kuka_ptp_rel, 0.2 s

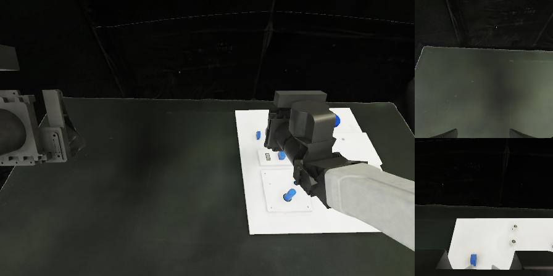R joints 11 100 51 21 8 6, 460 -179 80, 89 4 -46, 3 -100 -3, 25. L joints 1 71 72 -42 1 0, 330 253 234, 75 0 -67, 1 -100 1, 73. Camera 136 -12 539, 56 1 -83, 0 -100 -2

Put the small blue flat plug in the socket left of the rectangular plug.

R: PTP_REL {A1 0.86, A2 2.22, A3 2.40, A4 -1.48, A5 1.17, A6 0.70}
R: GRIP(24.8)
